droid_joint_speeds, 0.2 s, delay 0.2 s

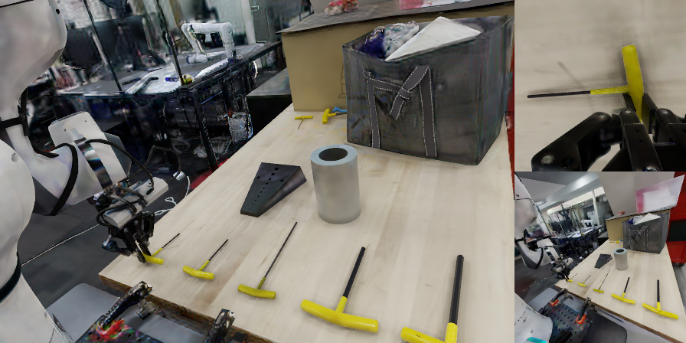R joints 27 23 0 -152 -39 174 -19, 317 209 18, 3 -7 -100, -99 11 -3, 13. Camera -35 -409 505, 72 51 -47, 47 -86 -20

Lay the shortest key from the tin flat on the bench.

[0.03, 0.07, -0.03, 0.04, 0.00, -0.01, 0.01, 0.62]
